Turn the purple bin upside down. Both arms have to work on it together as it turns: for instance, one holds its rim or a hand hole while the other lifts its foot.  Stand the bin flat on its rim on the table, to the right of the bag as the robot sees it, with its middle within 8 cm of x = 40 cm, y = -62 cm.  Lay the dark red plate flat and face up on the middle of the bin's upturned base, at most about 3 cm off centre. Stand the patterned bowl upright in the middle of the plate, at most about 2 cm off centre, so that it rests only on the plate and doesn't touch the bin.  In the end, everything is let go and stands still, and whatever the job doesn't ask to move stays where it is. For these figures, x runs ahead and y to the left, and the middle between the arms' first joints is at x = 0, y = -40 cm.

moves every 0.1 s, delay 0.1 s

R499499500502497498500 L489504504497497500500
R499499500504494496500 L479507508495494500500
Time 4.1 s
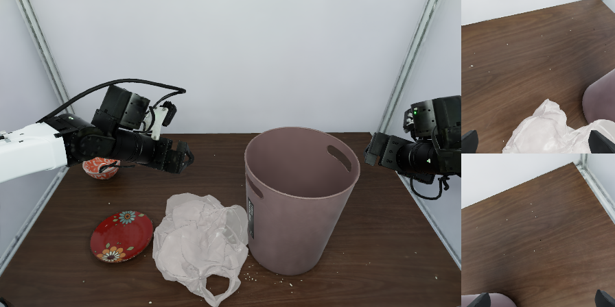C539 R589608377501565576594525478092 L469608382545566560586486451092

R498497500506491493500 L467511512492491500491
R497491501510488491500 L459514516490488499491
R496486503513487490500 L458516515488488499493
R496486504512489492500 L470513510490492499500
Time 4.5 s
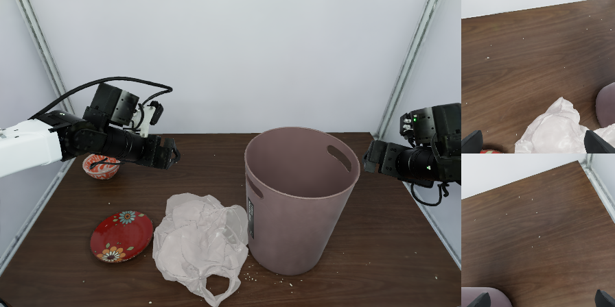C539 R589610376499564577597520485092 L459611386539570560591484461084

R496486505511489492494 L472514509489492498493
R496485506512488491494 L471511511490492498493
R496486505512486490500 L464509515490490497495
R496486504511489492500 L472504513493492497500
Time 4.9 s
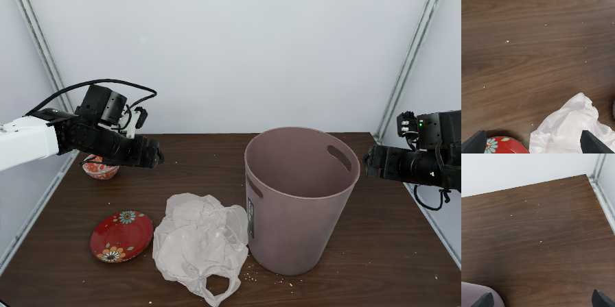C539 R588610376495559581599512498086 L446618390531578555595481474077

R495485504512488492500 L473502513493492497493
R495485505513487492500 L473502513493493497493
R495486504513486490500 L466504517492491497495
R495485504512488492500 L471503514494492497500
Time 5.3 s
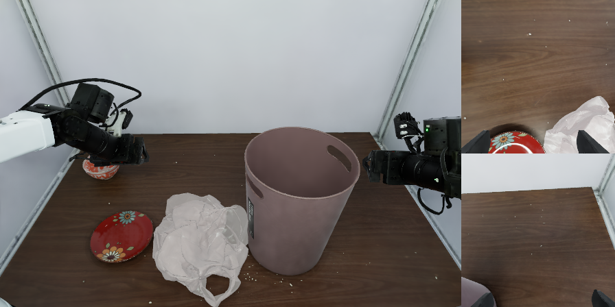C539 R588610375491555583600506507086 L437621393527581552596479483071

R494484504512488492495 L471504513494493498493
R494484504512487492495 L472504512494494497493
R494485503513486490500 L466504517493493497495
R495485503512488492500 L471503514495494498500
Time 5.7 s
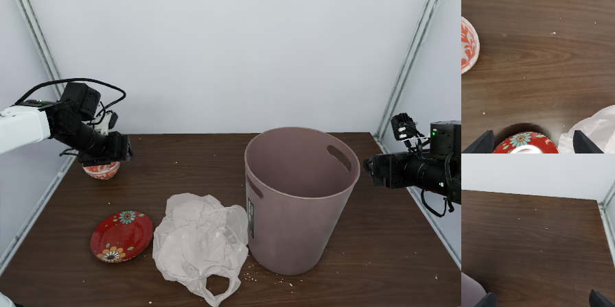C539 R587609376486550586598497518082 L425625398522585548597477496065

R493485503512488492500 L472505513495495499493
R493485503513487491500 L472505512495496499493
R493485503514486490500 L466505516495495498495
R494486502512488492500 L470504515496496499500
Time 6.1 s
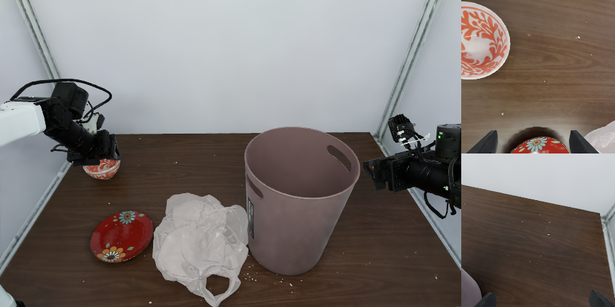C539 R587608376481546587596490526082 L417628401519588544597476505059

R494484502512487492495 L469505513496497499492
R493483502513486491495 L471505513495498499493
R493485501514485490500 L466506516495497499495
R493486501512487492500 L471504513496497499500
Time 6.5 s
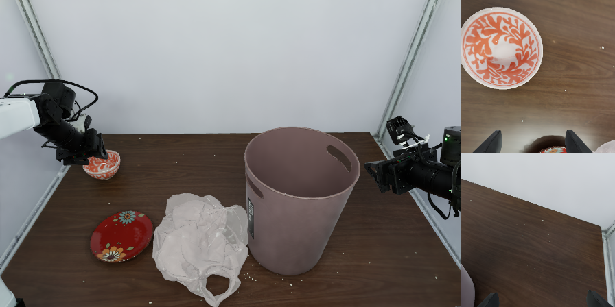C539 R586607376476542588592481535077 L406631406516590541596477513052

R492485501512487492500 L470507511496497499493
R491484501513486491500 L470506511496498499493
R491485500514485490500 L465506516496497499495
R493487500512487492500 L470505513497497499500
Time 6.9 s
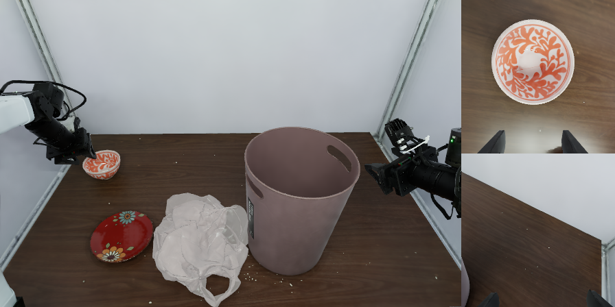C539 R586607376468537587585471543077 L394635411513592537595477521046

R492486499514485490495 L473506510496498499500
R491485499516482488495 L476505508496499499500
R489485497518479486494 L482500508
R488485496520477484500 L489500504
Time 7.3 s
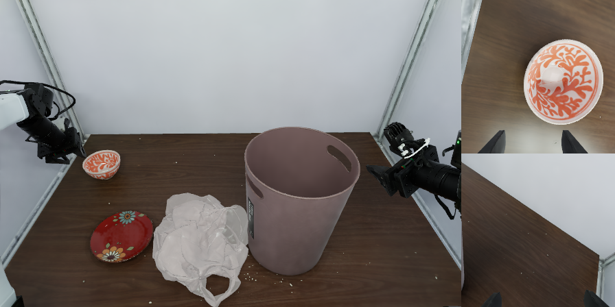C539 R585606375462533586578461549072 L386637414512593535594478526046

R486486495521476484495 L497499498
R486487494521476484500 L501496499
R486488493522476484495 L502495500
R486487492522476484500 L502495501
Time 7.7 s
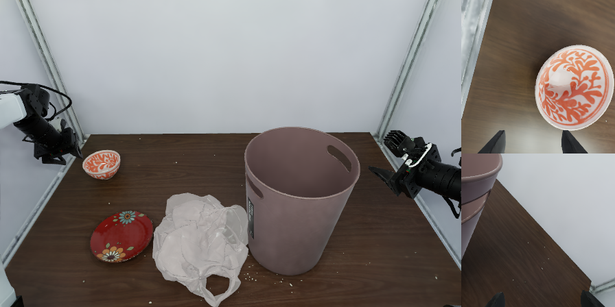C539 R584604374450526583562444555067 L384638414512594533594479527046

R486487490523477485494 L501495501
R485487489523477485500 L501496502
R485488487524477486494
R486488486524477486500
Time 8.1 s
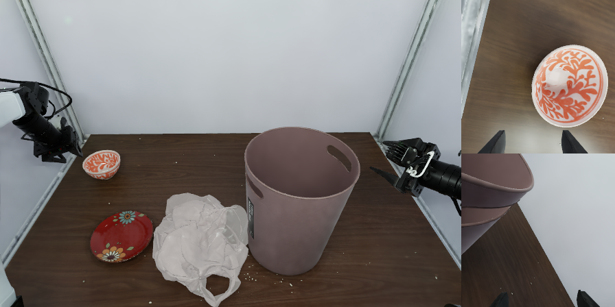C539 R581601372437519575541425553060 L384637415513593534594478525046

R487489485524478487494
R487489484525478487500 L499502500
R486490482525478488493
R486491481525479489495
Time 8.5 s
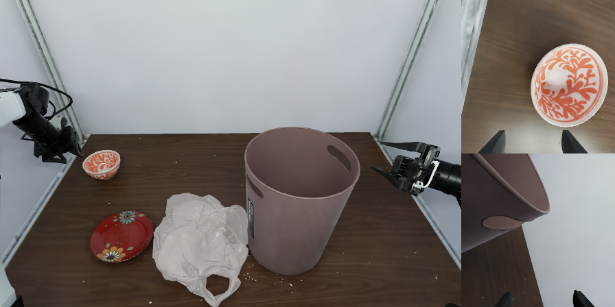C539 R579599370427513567525413543054 L385637414513593533594478525046

R487491479526479490492
R488491479525481491495
R490492483520485493500
R491493485517487494495
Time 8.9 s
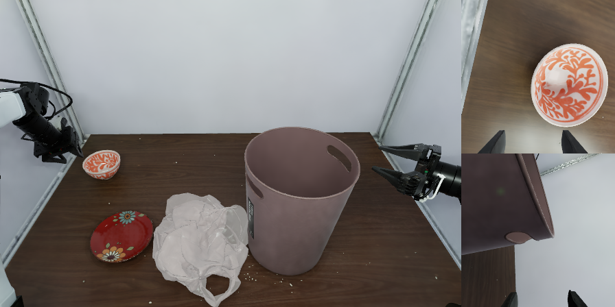C539 R577597365418506557511404526045 L385637414513593533594478525046

R492494487515488495495
R494496487514489496500
R494497488512490497500
R495497488512490497500
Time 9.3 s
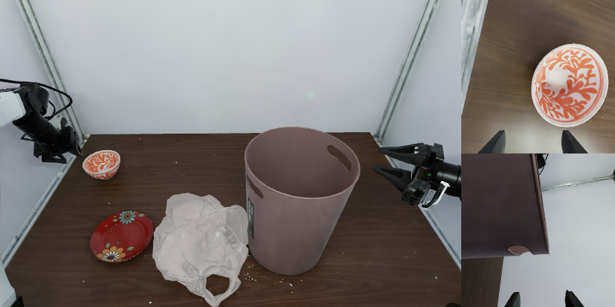C539 R575595362413502549505401513041 L384637414513593533594478525046

R494496489512490496500
R496497492509493497500
R497499494505495498500
R499500497503497499500
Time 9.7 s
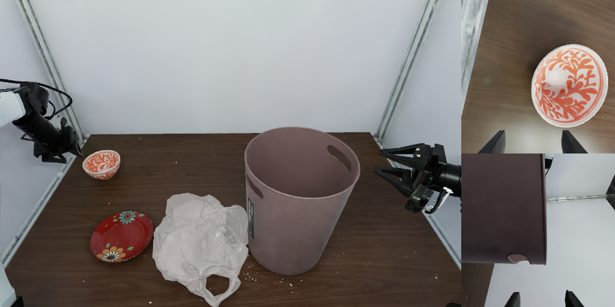C539 R574594359409500542501400503041 L384637415513593534594478525046

R499502498
R500502499
R500503499
R500502500
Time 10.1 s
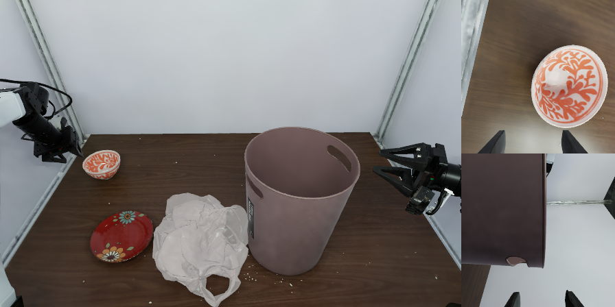C539 R573594359409500540500400500041 L384637415513593534594478525046

R500502500
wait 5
L499505505
L499511510
L499520516
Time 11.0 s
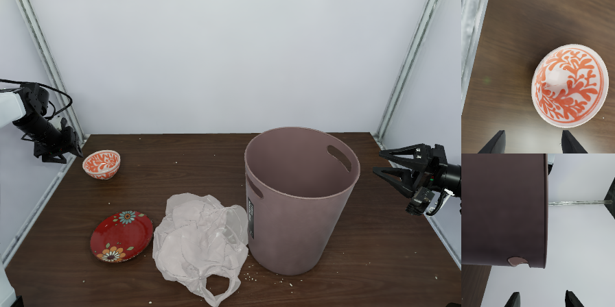C539 R573594359408500540500400500041 L384638415513593534594478525046

L499526520
L500523522
L500510519503500500500
L501503518504499501500
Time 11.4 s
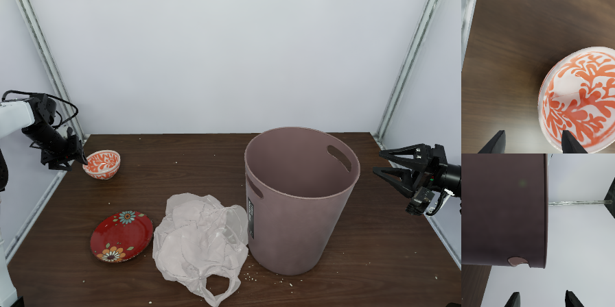C539 R573594359408500540500400500041 L384649417514595530594478526046

L502500517504499501500
L503503516504500501500
L502506514503500501500
L503506512
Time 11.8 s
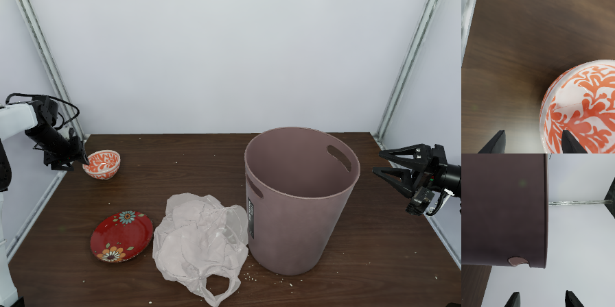C539 R573594359408500540501400501041 L383650420514594532594478526046

L504505511
L505505510
L505507510
L506506508
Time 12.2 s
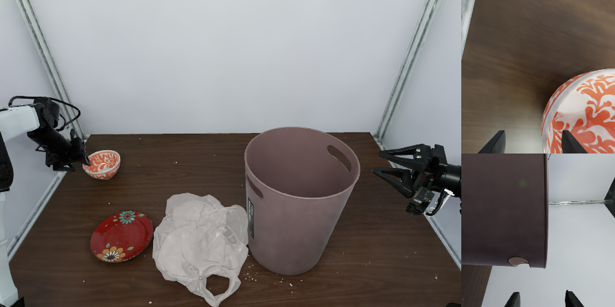C539 R573594359408500540501400501041 L383652421513594533594478526046

L506504507
L506501506
L506500505
L506500505
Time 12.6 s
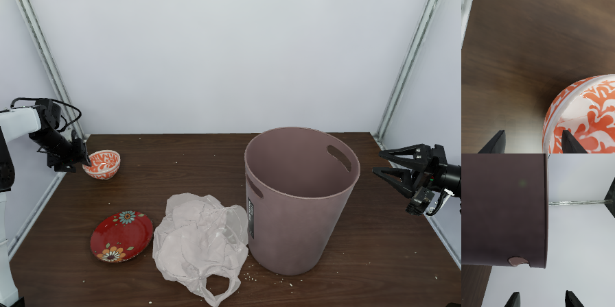C539 R573594359408500540501400501041 L383653422513593533594477526046

L506500505
L505500504
L502499504
L499497504
L497496503
